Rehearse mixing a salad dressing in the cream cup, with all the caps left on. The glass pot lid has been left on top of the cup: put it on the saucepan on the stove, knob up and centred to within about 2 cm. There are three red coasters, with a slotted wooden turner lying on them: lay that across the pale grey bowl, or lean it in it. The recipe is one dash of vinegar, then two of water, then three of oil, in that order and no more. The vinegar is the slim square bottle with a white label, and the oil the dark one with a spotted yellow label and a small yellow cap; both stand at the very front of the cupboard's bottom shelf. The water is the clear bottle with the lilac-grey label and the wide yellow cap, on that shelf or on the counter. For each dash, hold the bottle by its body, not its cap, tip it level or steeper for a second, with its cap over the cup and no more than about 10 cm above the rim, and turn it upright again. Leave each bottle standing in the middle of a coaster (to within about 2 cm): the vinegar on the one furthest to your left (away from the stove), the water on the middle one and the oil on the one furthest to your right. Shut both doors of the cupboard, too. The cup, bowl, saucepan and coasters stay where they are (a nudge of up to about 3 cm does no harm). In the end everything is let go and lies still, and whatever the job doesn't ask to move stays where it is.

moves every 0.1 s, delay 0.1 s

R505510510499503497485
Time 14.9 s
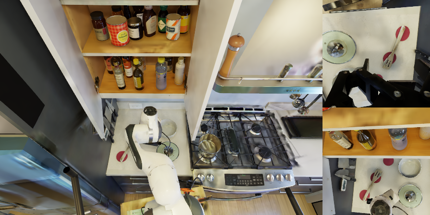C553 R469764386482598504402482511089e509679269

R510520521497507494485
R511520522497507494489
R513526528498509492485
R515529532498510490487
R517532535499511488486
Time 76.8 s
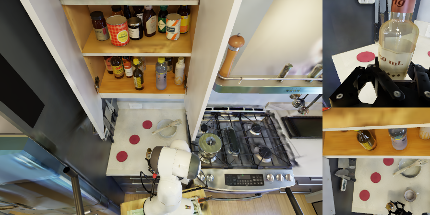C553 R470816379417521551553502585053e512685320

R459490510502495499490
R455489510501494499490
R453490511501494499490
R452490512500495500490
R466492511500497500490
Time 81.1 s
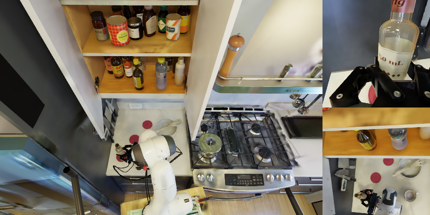C553 R412828392405521523524500597053e490701341

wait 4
R501499500500500500536
R501499500500500500536
R500500500500500500536
R501502499500500499528
R501503498499500498519
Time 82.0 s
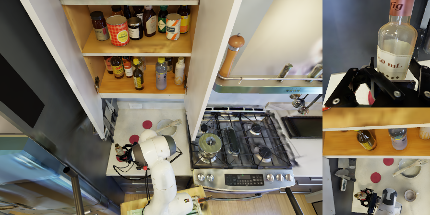C553 R412827392405519523524500597078e490701341

R501503498499500498510
R501503498
R501503498
R501503498
R501502498
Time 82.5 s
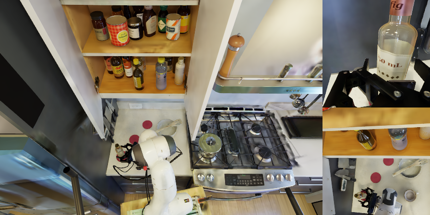C553 R412827392405520523524500597089e490701341

hold
hold
hold
R512493496
R523488493
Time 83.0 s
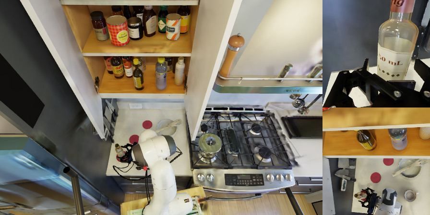C553 R413828392405521523524500597089e491700340

R535481491
R544475490
R541474491
R541462496500503502500
R540451501501505501500
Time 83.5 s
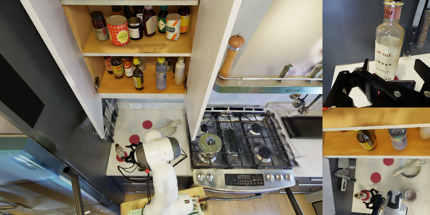C553 R427821391406524526526498597089e497692331

R541438507501507500500
R542429511502509499500
R543424514501511497500
R542423514501512497500
R541422514501512497500
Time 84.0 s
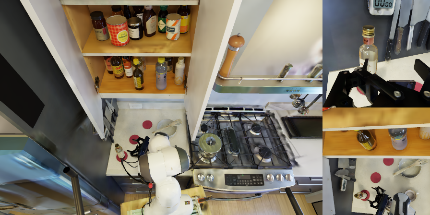C553 R440801399411526538538495593089e503683313

R540423514501513497500
R540425514500513497500
R540426515500514497500
R539426515499514498500
R539427515499514498500
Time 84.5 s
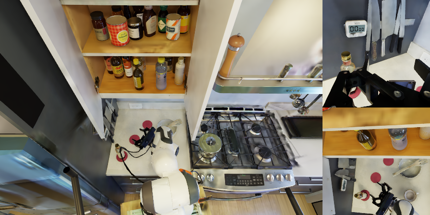C553 R454775407421530554554491584089e507678284

R539428515498515499500
R538428518498515499500
R537427520497516500500
R536428522496517501500
R536429524496517502500
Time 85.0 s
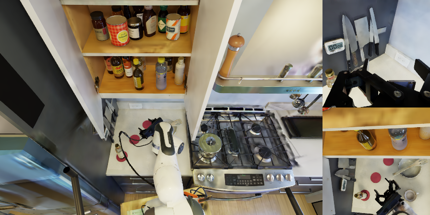C553 R470749414436534569571492570089e510680265

R535431526495517502500
R535433529495517502500
R534434532495517502500
R533436536496517503500
R533437538496517503500
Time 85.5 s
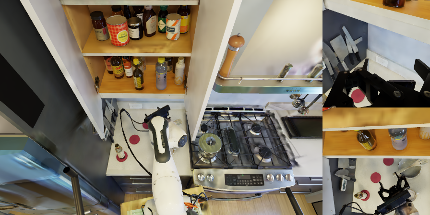C553 R484723422454536581586495551089e508682258

R533439541496516503500
R534441544495516502500
R533447546495515502500
R532451548495515502500
R527461545495512502500
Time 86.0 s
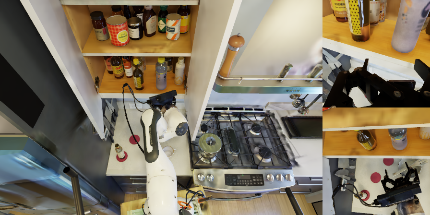C553 R497698431472537589595497531089e501682261

R523469542495510503500
R515484533496506503500
R509495526496502502500
R505503519496500502500
R503506516496499501500
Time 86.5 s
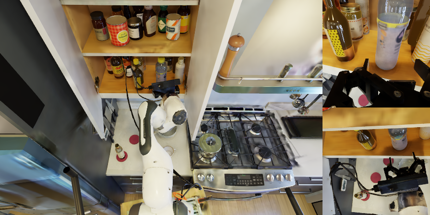C553 R502689438480537591598498522089e497680268

R502506514496499501500
R502506514496499501500
R501506512496498501500
R501505509497499501500
R501502505
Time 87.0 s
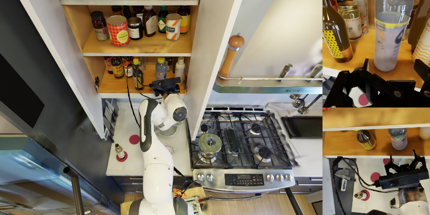C553 R502690442479539590597500523089e497680271

hold
R498499498
R498499497
R499500497
R499500497
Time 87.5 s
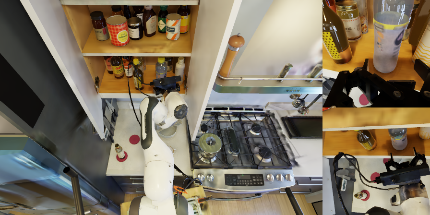C553 R502690443479540589597500523089e497679273

R500500497
R500500497
R500500497
R500501497
R500501497
R500502497
R501503498
R501503498
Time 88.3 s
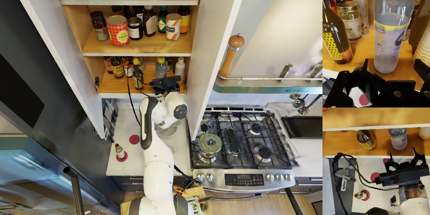C553 R502690442479540589597500523089e497679272

R501503498
R501502499
R500501499
hold
hold
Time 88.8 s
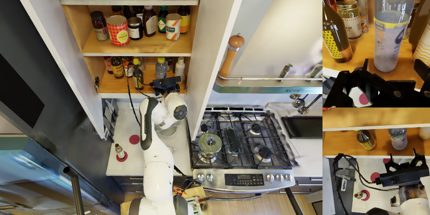C553 R502690442479540589597500523089e497679273

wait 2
R498500512
R496500523
R494499534
R495498541
R497495544
R499494536
R500493533
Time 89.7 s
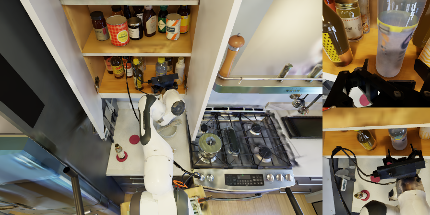C553 R499692449479542588597500524089e498678279

R499493529
R499492528
R499493526
R500493524
R500494524
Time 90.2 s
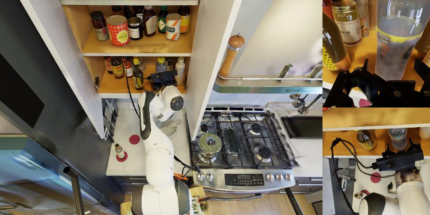C553 R498692454478542588597500524089e499678284

R500494523
R499494524
R500494521
R500494518
R501494516
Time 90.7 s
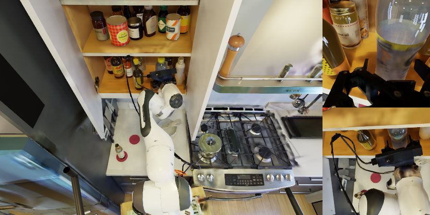C553 R498692457479542588597500524089e500678287

R501494514
R501495513
R501495513
R501496512
R501498509
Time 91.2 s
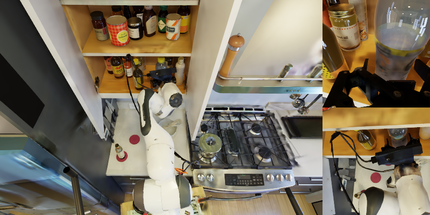C553 R498691459479541589597500523089e500678289

R501499505
hold
hold
R499499498
R499500497
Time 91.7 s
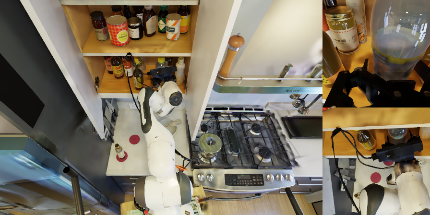C553 R498690461479540589597500523089e501678291

R499500497
R500501497
R500501497
R500501497
R500501497
R500501497
R500501497500500500460
R500501497500500500460
R500501498500500500460
R500502498500500500460
